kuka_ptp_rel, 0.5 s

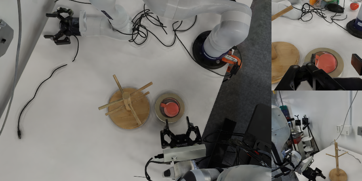R joints -9 26 19 -146 -108 110 -14, 468 -110 104, 45 -79 -42, -86 -51 3, 70. Camera 573 24 1252, 6 -15 -99, -92 -40 0

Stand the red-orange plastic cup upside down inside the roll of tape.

END
